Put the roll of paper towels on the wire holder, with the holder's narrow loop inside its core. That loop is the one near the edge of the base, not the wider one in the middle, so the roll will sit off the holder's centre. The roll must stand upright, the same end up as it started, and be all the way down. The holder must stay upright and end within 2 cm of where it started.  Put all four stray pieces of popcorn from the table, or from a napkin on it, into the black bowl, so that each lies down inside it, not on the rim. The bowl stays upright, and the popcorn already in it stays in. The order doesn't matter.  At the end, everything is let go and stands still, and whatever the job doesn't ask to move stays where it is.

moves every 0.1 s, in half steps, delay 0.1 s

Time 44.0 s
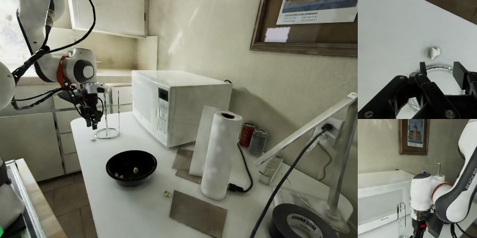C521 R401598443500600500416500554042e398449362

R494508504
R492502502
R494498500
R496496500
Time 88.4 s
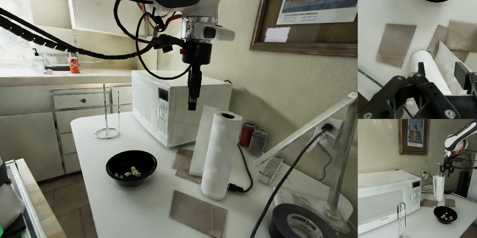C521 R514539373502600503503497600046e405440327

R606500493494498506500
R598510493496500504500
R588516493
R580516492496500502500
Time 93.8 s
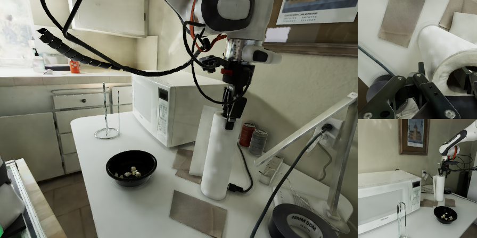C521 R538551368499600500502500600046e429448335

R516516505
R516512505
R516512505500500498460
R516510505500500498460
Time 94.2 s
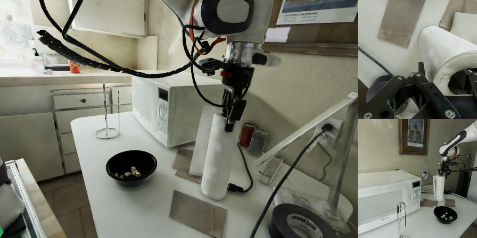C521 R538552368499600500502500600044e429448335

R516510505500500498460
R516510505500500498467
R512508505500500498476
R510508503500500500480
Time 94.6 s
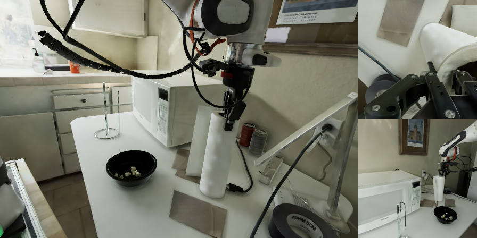C521 R539552368499600500502500600020e429448336

R510508503500500500480
R510506503500500500480
R508506504
R506506504
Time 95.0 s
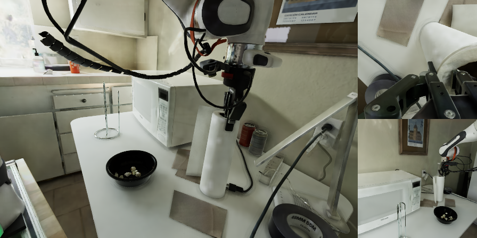C521 R540552368500600500502500600020e430449336

R506506502
R506506502
R504504502
R504502502
R504474502
R504446502
R504398502
R498356500
R490374497
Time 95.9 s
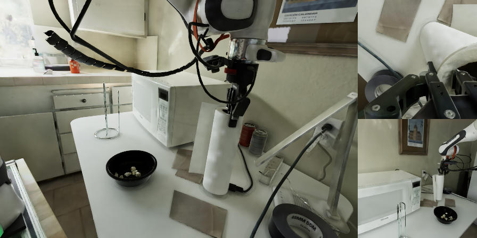C521 R542547369501600500502500600020e430449336

R484406495
R480446493
R478474491
R480482491
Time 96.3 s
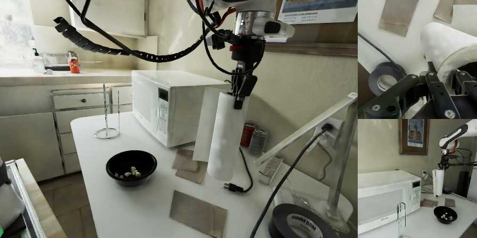C521 R543536369502600501502499600020e428448335

R480482491
R484480493
R488480495
R494484496
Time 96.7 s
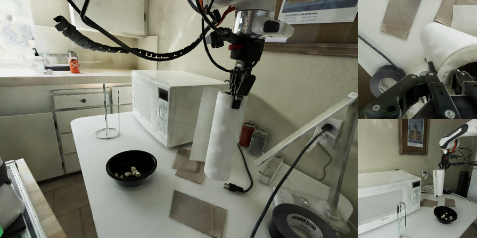C521 R541535369499600500502500600020e428447335

R496492496
hold
R500504498
R502506498
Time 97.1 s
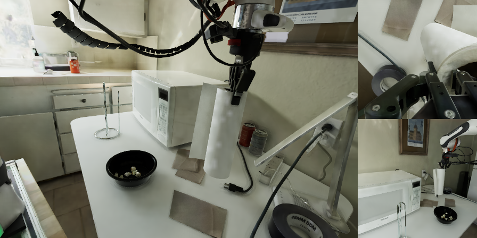C521 R540533368500600500502500600020e426447334

R502506500
R502506500
R502506500
R502506500
R502506500
R502504500
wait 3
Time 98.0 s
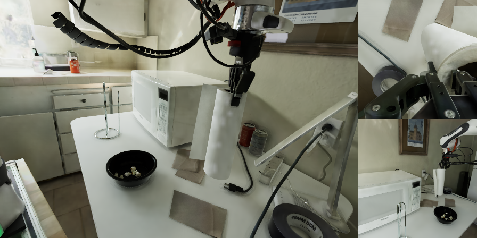C521 R540534368499600500502500600020e426447334

hold
R477488511
R451476521500498498490
R425466530
R429466522
R419460522500496500490
R411460521
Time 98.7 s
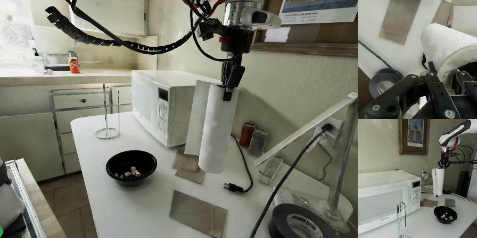C521 R534531373500600500501500600020e422445333

R401458523
R419468516
R415466518500498500490
R411466519
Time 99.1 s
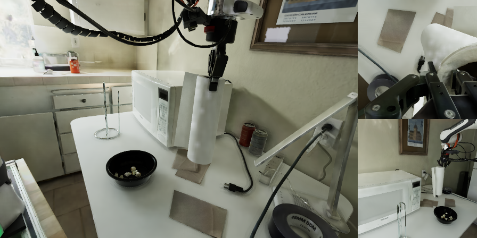C521 R524526377500600500500500600020e414442331

R403462523500498500490
R421468518
R419466520
R415466520500498500490
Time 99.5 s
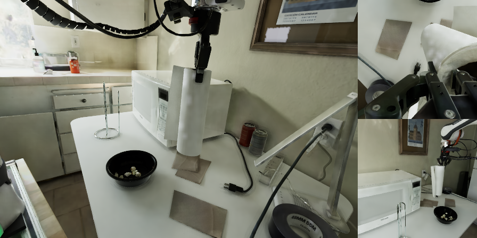C521 R514521381500600500499500600020e406441329

R407464525
R423470520
R421468524
R419466526
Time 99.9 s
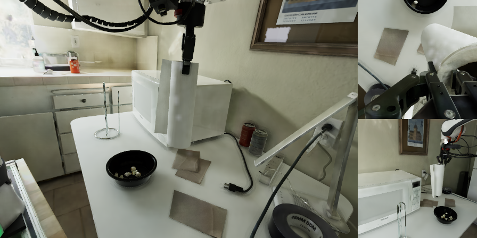C521 R504517385500600499498501600020e399440327

R412462533
R427470526
R425466530
R424464534
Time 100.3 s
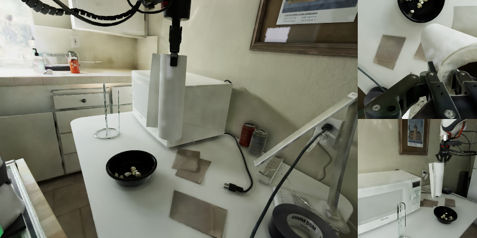C521 R495512390501600498497502600020e394440325

R414460542502502504490
R430468536504502504490
R430464542504504504490
R430462546504504506490
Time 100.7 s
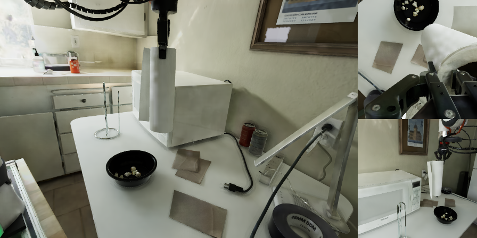C521 R486508395502600497498503600020e389440324

R425456554504506506490
R440462545504504506490
R441456551504504506490
R441454555504506506490
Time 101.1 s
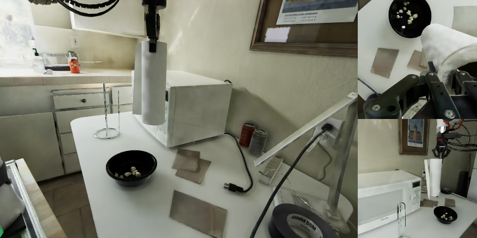C521 R478504402502600497500503600020e387440323

R435448565504506506490
R449456553504504506490
R449456559504504506490
R449456563504506508490
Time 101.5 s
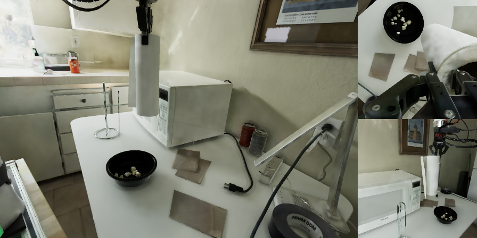C521 R470499409502600497503502600020e386440324

R446454573504506508490
R457462562504504508490
R455462566502504508490
R454460570503506510490
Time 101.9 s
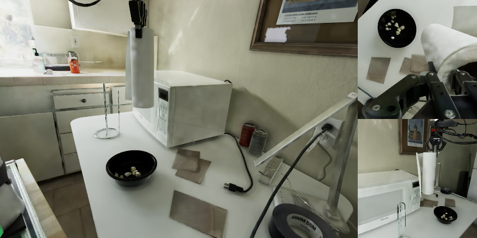C521 R464494417503600498506502600020e387440326

R448456581503506510490
R457464566503504510490
R455464568503502510490
R452464571503502510490
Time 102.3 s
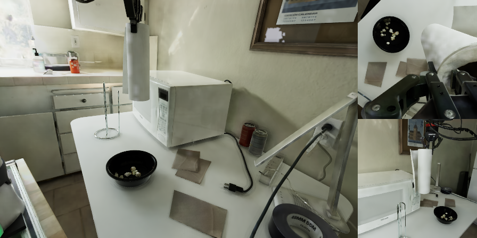C521 R458490426503600498509501600020e390440329

R446460579502502508490
R455466564502502508490
R453466565500500508490
R451466567500500508490
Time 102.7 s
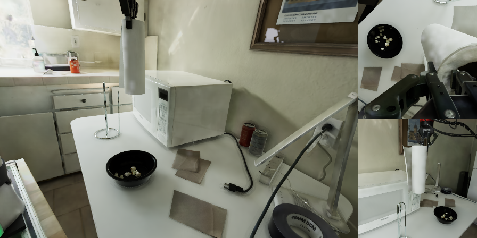C521 R451486435502600499510500600020e393440333

R446464575500500506490
R457470560
R455472560
R451472563498496506490
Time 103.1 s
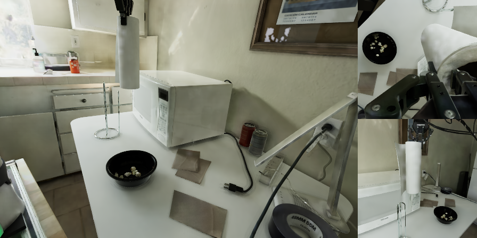C521 R443483444501600500510500599020e396441337

R445470567498496506490
R455474556498496506490
R459478552498496504490
R466482544498496504490
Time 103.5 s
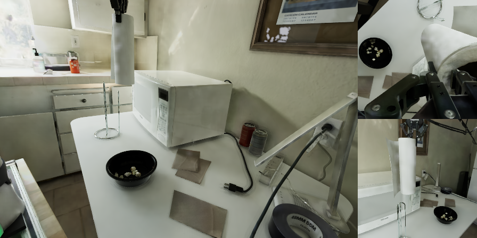C521 R436480451500600500509500600020e400442342

R468482540498496504490
R470484536498496504490
R473486529498496504490
R477488525
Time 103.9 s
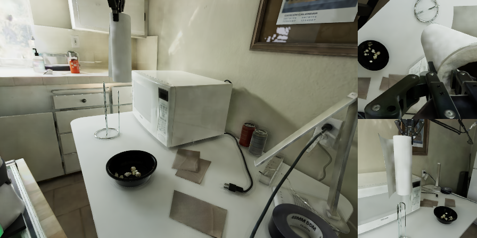C521 R432479456501600500507500600020e403443346

R479488521
R481488521
R479488519
R479490519
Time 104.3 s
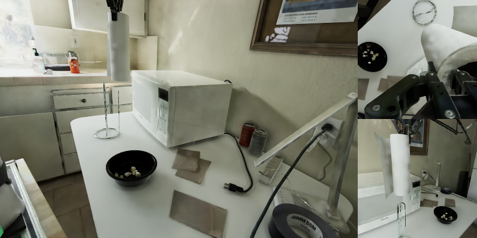C521 R429478459500600500507500600020e404444348

R483492515
R489492511
R492494506
R494494504
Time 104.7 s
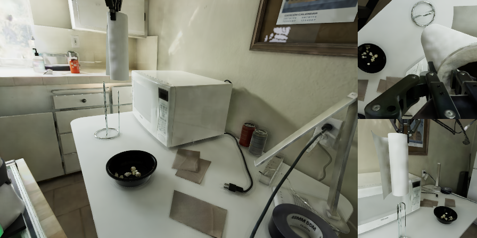C521 R428478460500600500507500600020e405444350

R494494504
R494494504
R494494504
R498496504
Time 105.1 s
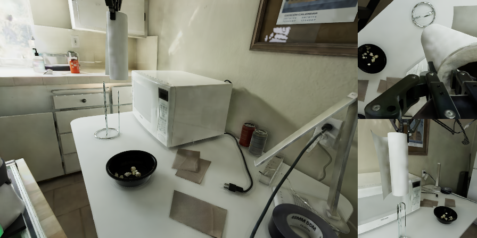C521 R427477461499600499506501600020e405445351

hold
hold
hold
hold
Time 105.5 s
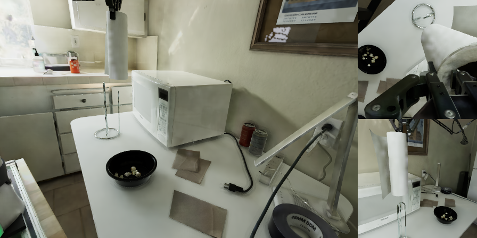C521 R427477461499600499506501600020e406445352

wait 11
R500506498
R500512498
R498518498
R498524498500498500490
R498526500
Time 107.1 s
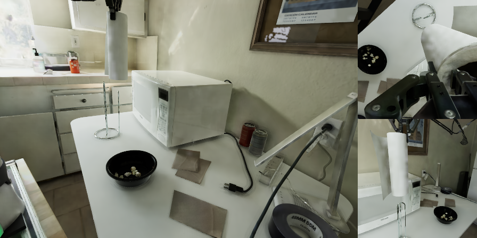C521 R427478461498600498506502600020e406445352

R498528502
R500526504
R500526506
R500526506506498502490
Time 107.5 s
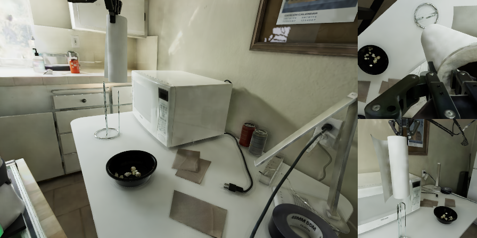C521 R427481461499600497506504600020e406445351

R498526506506498502490
R498528504506498502490
R498528504506498502490
R498526502506498502490
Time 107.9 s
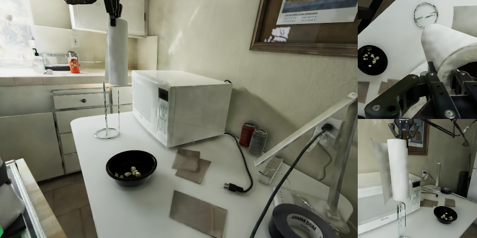C521 R427484461499600497507503600020e405445351

R498526502506498502490
R498520502506498502490
R498522502506498502490
R498522502506498504490
